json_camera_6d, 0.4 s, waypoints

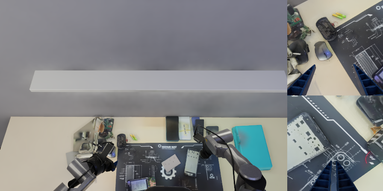R 367 349 1341, 0 49 87, 72 -61 34, 8. L -182 344 1241, 30 0 95, 85 45 -27, 74. Camera 1362, -2 -49 -87
{"right": {"position": [0.367, 0.349, 1.341], "rotation": [-0.698, -0.622, 0.356, 0.717, -0.608, 0.341], "gripper": 0.008}, "left": {"position": [-0.182, 0.344, 1.241], "rotation": [0.425, -0.895, -0.135, 0.854, 0.446, -0.266], "gripper": 0.074}}

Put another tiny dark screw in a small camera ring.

{"right": {"position": [0.345, 0.345, 1.323], "rotation": [-0.698, -0.620, 0.357, 0.716, -0.610, 0.339], "gripper": 0.009}, "left": {"position": [-0.182, 0.344, 1.241], "rotation": [0.427, -0.894, -0.135, 0.854, 0.448, -0.266], "gripper": 0.076}}
